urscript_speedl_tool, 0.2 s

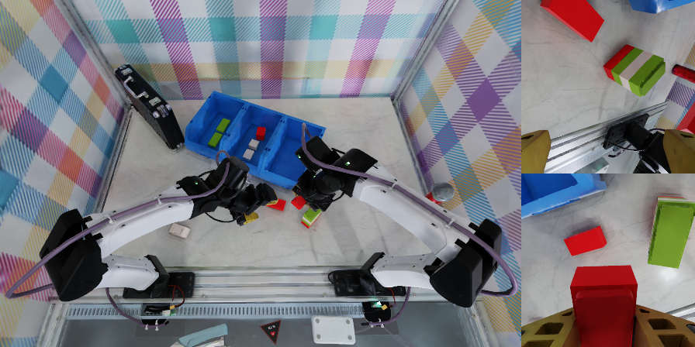R 109 684 315, -26 95 17, 73 31 -62, 31. L 0 714 295, 68 73 8, 68 -66 31, 76. Camera 852, -1 87 50, 100 1 0

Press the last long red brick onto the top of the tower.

speedl(in_tool([0.031, 0.028, 0.053, -0.52, 0.10, 0.14]), a=5) # right
rq_move(255) # right
speedl(in_tool([-0.042, -0.005, 0.046, -0.01, 0.36, 0.64]), a=5) # left
rq_move(67) # left
